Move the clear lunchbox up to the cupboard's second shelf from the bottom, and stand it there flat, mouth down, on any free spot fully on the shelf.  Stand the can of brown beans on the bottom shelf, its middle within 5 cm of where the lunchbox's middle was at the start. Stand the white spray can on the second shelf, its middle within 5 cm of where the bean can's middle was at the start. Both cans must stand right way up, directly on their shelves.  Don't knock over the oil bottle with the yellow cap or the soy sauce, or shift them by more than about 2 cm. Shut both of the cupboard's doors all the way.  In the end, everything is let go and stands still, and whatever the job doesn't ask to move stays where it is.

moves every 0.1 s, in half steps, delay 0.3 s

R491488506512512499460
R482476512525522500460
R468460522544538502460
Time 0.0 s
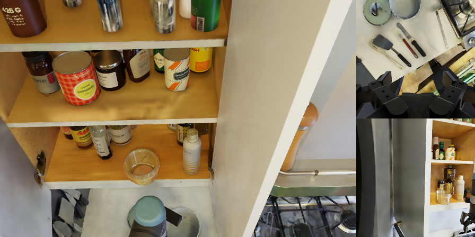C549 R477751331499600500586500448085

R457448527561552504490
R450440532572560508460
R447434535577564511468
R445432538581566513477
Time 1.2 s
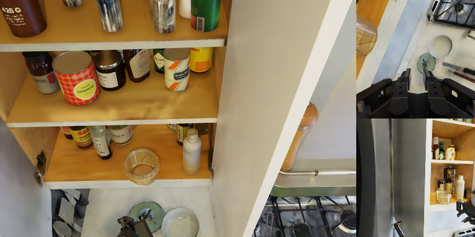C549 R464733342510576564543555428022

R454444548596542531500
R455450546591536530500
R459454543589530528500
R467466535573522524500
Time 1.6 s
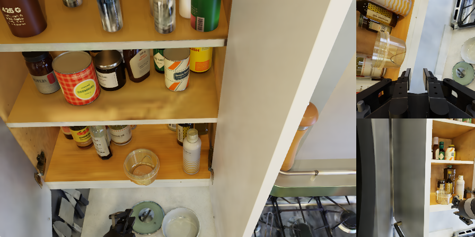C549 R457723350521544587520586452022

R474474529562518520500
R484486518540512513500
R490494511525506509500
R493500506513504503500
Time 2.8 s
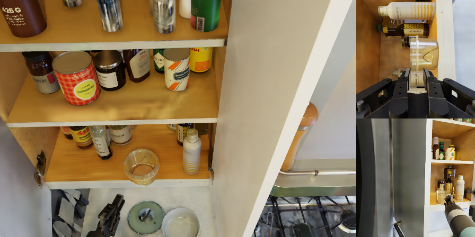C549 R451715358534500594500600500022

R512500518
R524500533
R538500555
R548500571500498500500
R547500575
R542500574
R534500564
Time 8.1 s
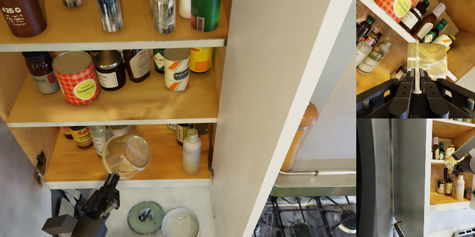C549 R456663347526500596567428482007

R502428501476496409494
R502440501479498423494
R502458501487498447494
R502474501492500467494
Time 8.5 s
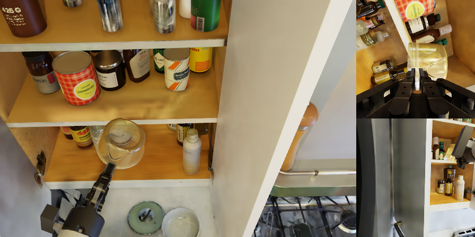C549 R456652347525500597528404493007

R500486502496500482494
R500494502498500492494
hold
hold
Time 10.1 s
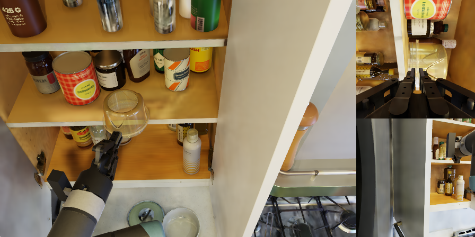C549 R459647367525501597500400500007

R506520534
R504514518
R502510508
R501508504
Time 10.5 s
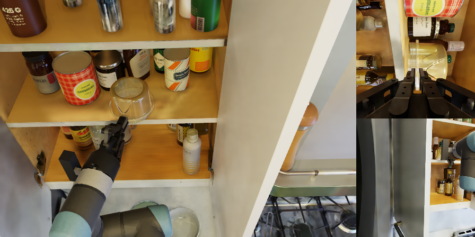C549 R461649379525500597500400500007

R500506502
hold
hold
hold
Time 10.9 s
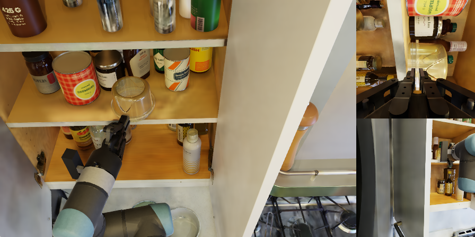C549 R461650380525500597500400500007

hold
R500500498500500500540
R500500500500500498540
R500500500500500498540
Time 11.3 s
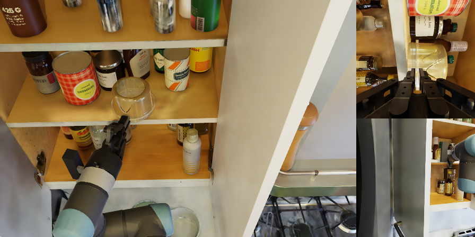C549 R461650380525500597501400500007

R500500500500500498540
R500500500500500500540
R500500502500500500540
R501506506500500500539
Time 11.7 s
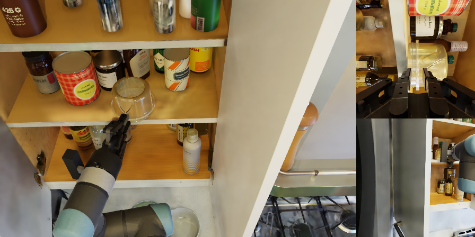C549 R461650380525500597500400500028

R503514512500500500538
R506516525500500500525
R509516537500500500510
R512510549
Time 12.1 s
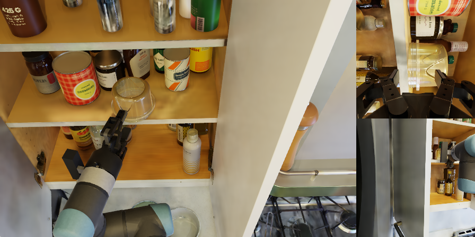C549 R461650380525500597500400500068

R513506556
R515500556
R515498554
R511496538
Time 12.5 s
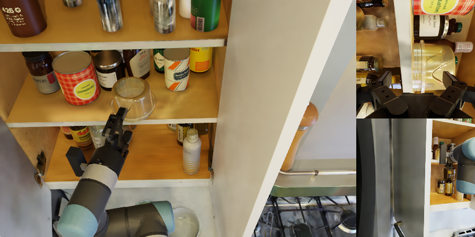C549 R462653384525501597500400501085

R508496525
R504494516
R502494508
R501494504
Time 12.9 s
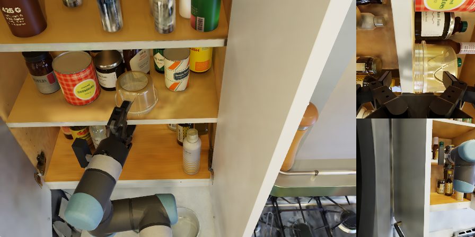C549 R464653390525501597500400501085

R500494502
R500494500
R500496500
hold
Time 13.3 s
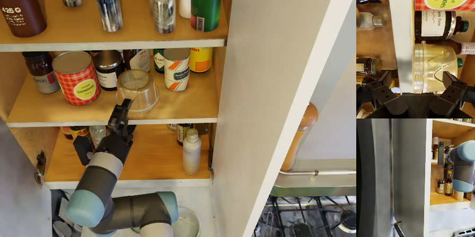C549 R464653392525501597500400501085

hold
hold
hold
R496500476
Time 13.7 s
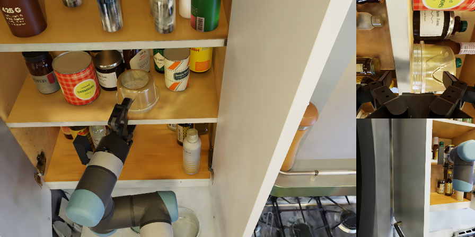C549 R464652392525500597500400500085

R490498451
R490492432502500508500
R489484420502502518500
R504466429506504542500
R519448442509506566500
R533434457514508585500
R542422467517510599500
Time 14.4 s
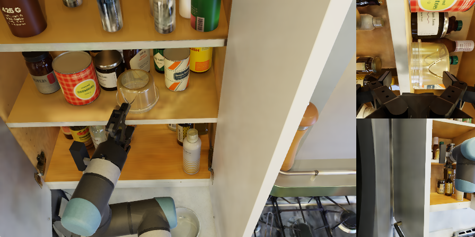C549 R463651386525500597503400499085

R550416478519514606500
R554414485520516610500
R557416499521518612500
R560420508523518612500
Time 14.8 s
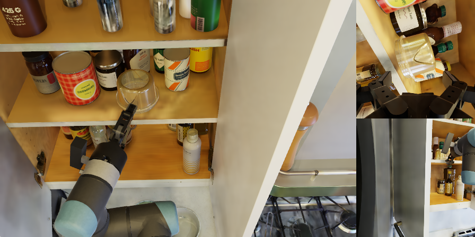C549 R466646381527503596529404495085

R562426528523522612500
R565434548525524611500
R569450580521526606500
R569464607520526602500
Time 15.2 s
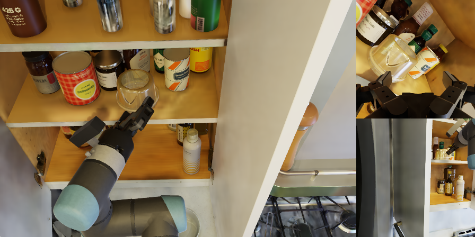C549 R473634380531509595572432483085

R563482619516524585500
R556496622514522569500
R544504605510518551500
R533508587507514537500
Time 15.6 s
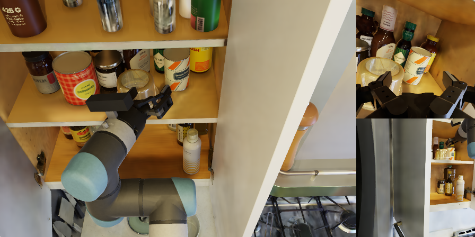C549 R480628387535514593590467472085

R522508558504508524500
R515506536501506514500
R509504519499504506500
R504502509
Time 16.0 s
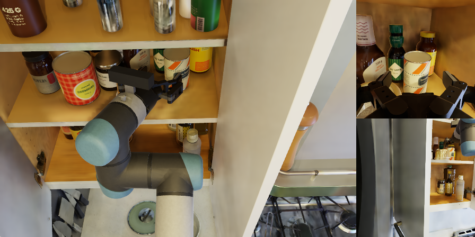C549 R487627401538519590592496462085

R503502505
hold
hold
hold
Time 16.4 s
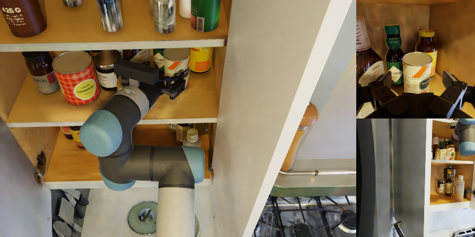C549 R488627405539521590592500460085

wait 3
R506504517
R514508534
R524512558
R533516577
R536516584
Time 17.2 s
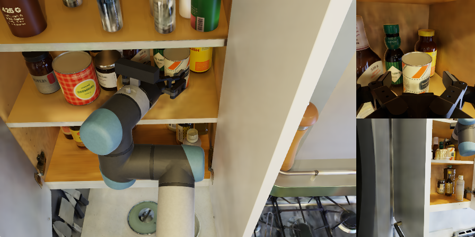C549 R488628406539521589592500460085

R539518587
R535516576
R530512565
R521508544
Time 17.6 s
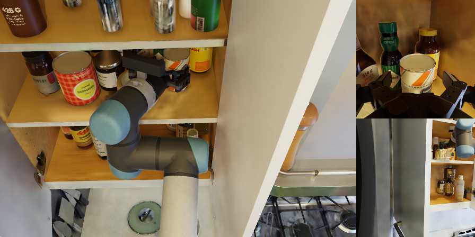C549 R492630414539521589592500460085

R513504528
R508502515
R504500507
R503500503
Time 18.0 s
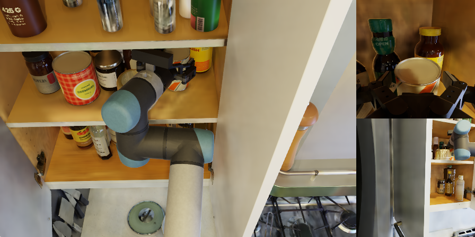C549 R495632421539521589592500460085

hold
hold
hold
hold
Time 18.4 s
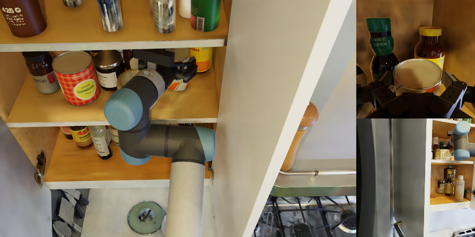C549 R496632423539521589592500460085

hold
R498500499500500500460
R500500498500500500460
R500500498500500500460
hold
R497488486500500500460
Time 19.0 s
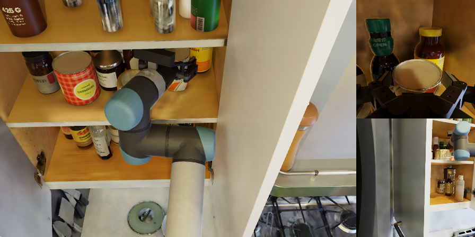C549 R496632423539521590592500460085

R494476477500500500460
R496474439500500500460
R500474403
R504476363
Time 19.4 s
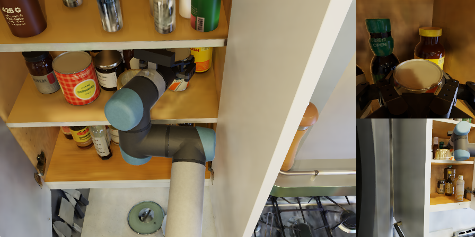C549 R496632423539521590592500460069

R510480335
R514484316
R515486305502502500490
R515490303
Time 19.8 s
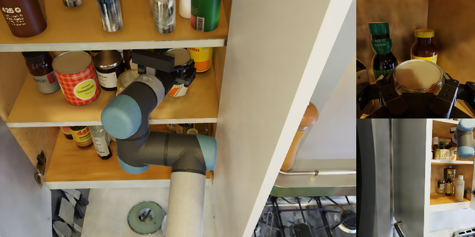C549 R496629413539521590592500460069

R513496304
R500518327
R487540351
R462582394
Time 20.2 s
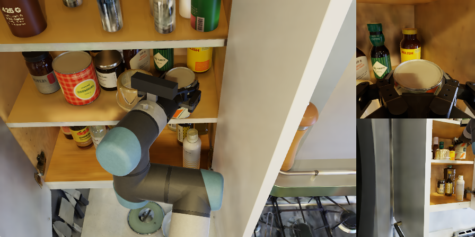C549 R498628391540521589591500460069

R442618428500498500490
R422652459500496500490
R410674478500494502490
R401690491502494501490
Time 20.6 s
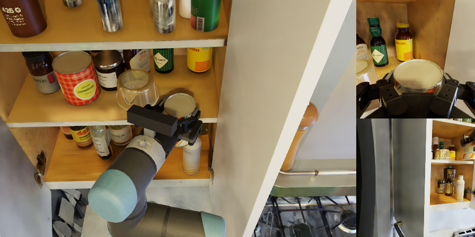C549 R497633373540521589591500459069

R396696496502492501490
R395700498502492500490
R393702499502492500490
R395700500502494500490
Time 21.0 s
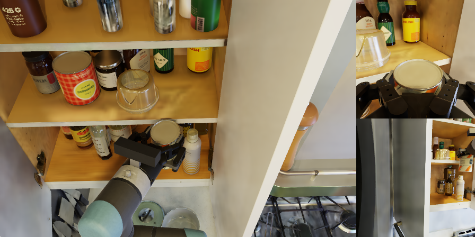C549 R488650370538522590592500461069

R398698502502494500490
R408680501
R416662502500494500490
R432628500
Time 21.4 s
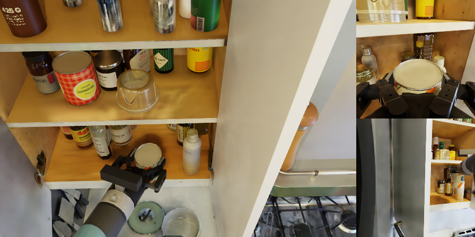C549 R476675371535521591593500464069

R447600500
R465566498
R477540499
R487520499
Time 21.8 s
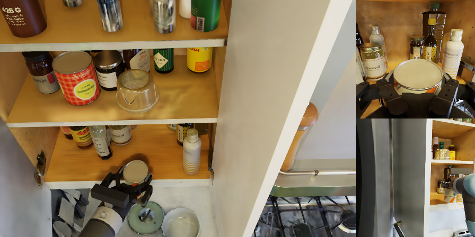C549 R465696371534521592594500466069

R494510499
R496504501
hold
hold
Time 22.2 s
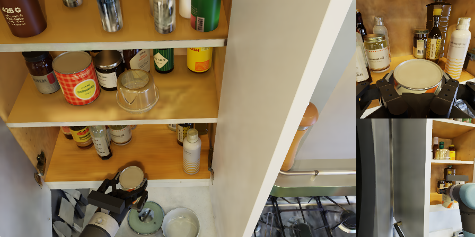C549 R461704371533521592594499467069

hold
hold
hold
hold
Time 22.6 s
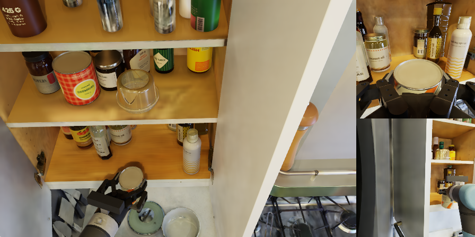C549 R461704371533521592594500467069

R506496525
R510496549
R517496590
R523494624
R527494638
R528494641
R524502620
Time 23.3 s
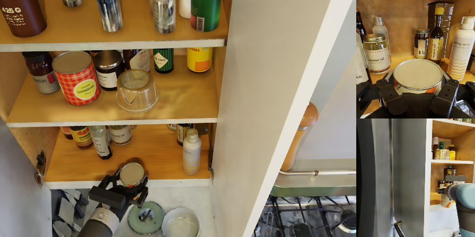C549 R461704376533521592594500467069

R521510596
R516518568
R513524544
R508520527
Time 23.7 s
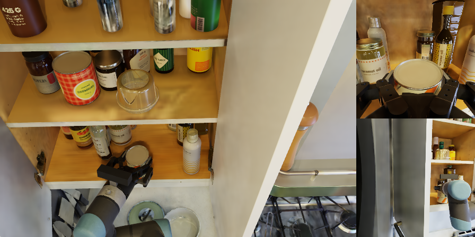C549 R464704392533521592594500467069

R506514515
R504508509
R503502505
R503500503
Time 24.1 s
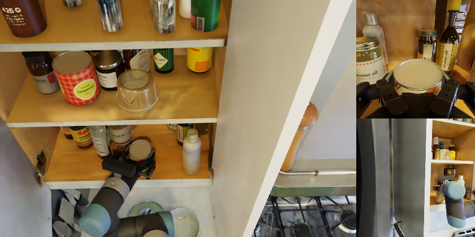C549 R465707398533521592594500467069

R503500503
hold
hold
hold
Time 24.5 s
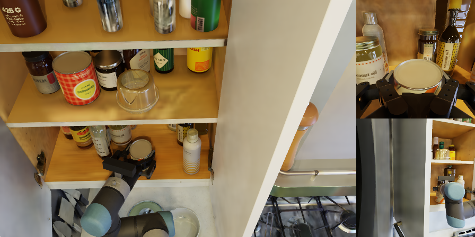C549 R465707399533521592594500467069

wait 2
R500500498500500500516
R500500498500500500516
R492494475500500500516
R483488453500500500516
R473480420500500500512
R464474393
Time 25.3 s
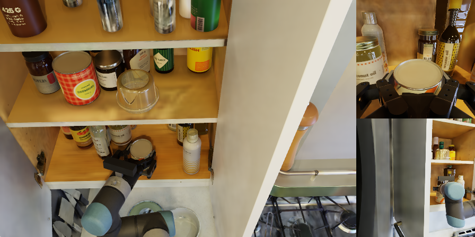C549 R466707399533521592594500467071

R480474392504504499500
R498478398506506499500
R544484418511514495500
R584490437515520492500
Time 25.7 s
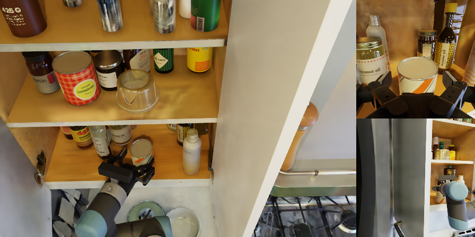C549 R463705392533521592594500467085

R626492460520528491500
R659494478524534488500
R661496494524536488500
R656498506522536489500
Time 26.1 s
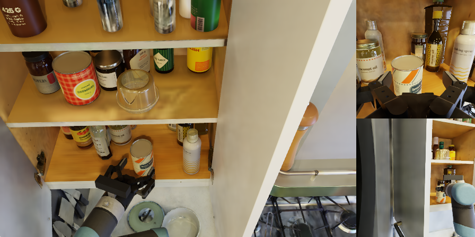C549 R465703382536518591593499463085

R628500513519530491500
R604502514515524492500
R571502512509516496500
R543502508505510497500
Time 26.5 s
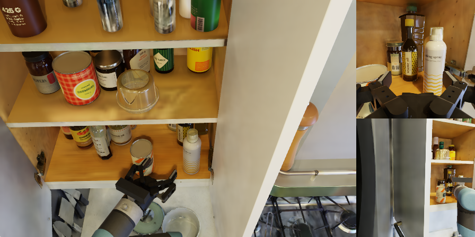C549 R483702380549507587587499451085

R524502505503506497500
R513500501
R506500501
hold
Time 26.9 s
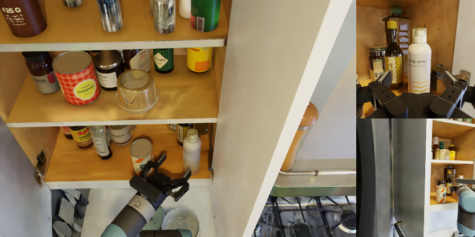C549 R495702382557501582582500443085

hold
hold
hold
hold
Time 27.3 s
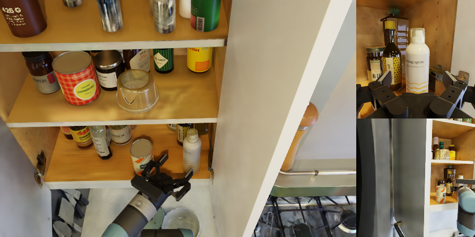C549 R496702382558500581581500442085

R513500520500500500484
R528500541500500500484
R546500565500500500484
R559500583
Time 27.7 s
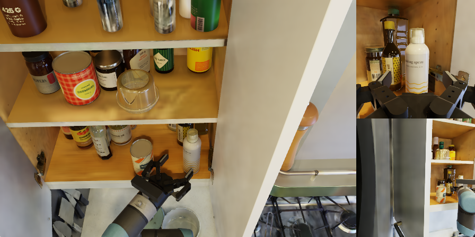C549 R496702382558500581581500442085

R556500581
R551500574
R535500553
R522502534
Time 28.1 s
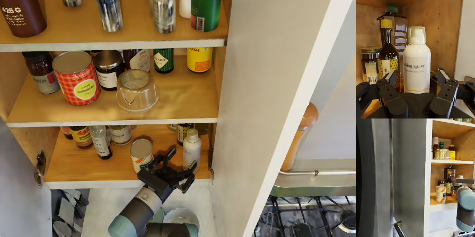C549 R501702389559500581581500441069

R512502518
R504502509
R501502506
hold
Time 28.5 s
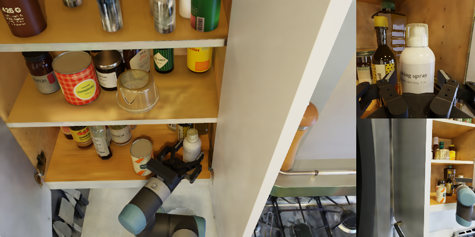C549 R506702396559499581581500441069

hold
hold
hold
hold
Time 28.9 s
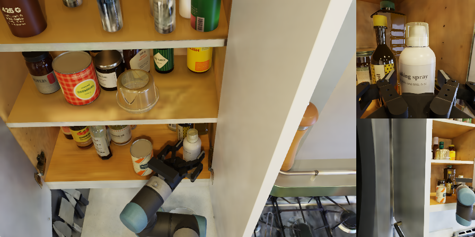C549 R507702397558500581581500442069

hold
R500500498500500500460
R500500498500500502460
R500498498500500502460
R499498496
R497486486500500500460
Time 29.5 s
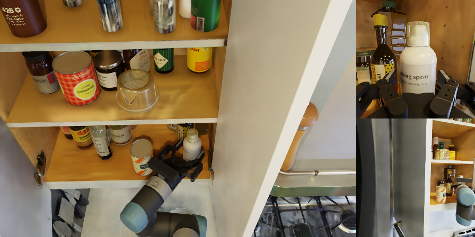C549 R506702397558500581581500442069

R492474475500500500460
R488474439500500500460
R482478406
R477476376
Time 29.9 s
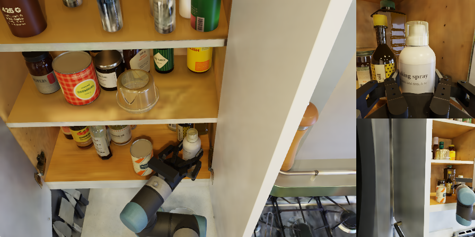C549 R506702397558500581581500442053

R471472355
R468444366500496500490
R466418385500494500490
R463374421500490500490
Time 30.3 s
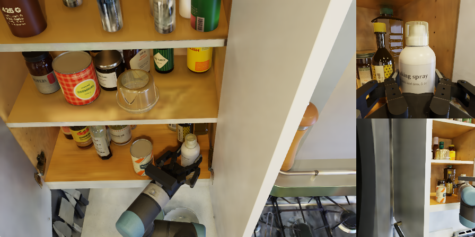C549 R505699387558500581581500442053

R459338450502488500490
R457308475502486500490
R456286488502484500490
R456276496502482500490
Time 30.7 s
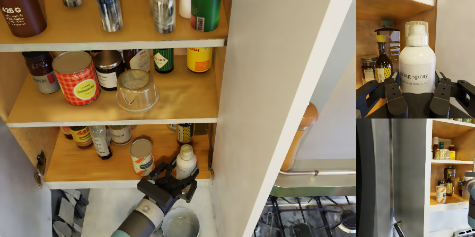C549 R501690373557501582582500443053

R454270499502482500490
R455272500502482500490
R457274500500484500490
R461294499500484500490
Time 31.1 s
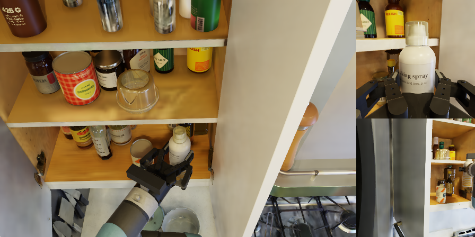C549 R496666372552500586586500448053

R463316499500486500490
R471354499500488500490
R476386502502492500490
R484424502
